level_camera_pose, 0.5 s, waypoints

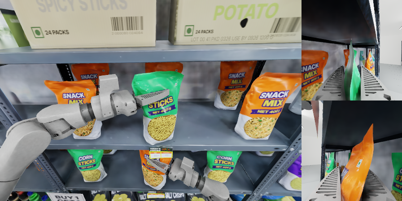R -1 583 429, -86 -15 49, 49 1 87, 65. L 36 191 410, 90 -7 42, 42 -1 -91, 48. Base. Camera 420, -1 50 87, 100 2 0
R500646357414485549549501587065 L509548353590493542542499409048 B500500500

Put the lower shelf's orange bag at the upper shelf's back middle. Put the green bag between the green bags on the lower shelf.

R499644358415480549550501587059 L509546353590492542542499409043 B499500500
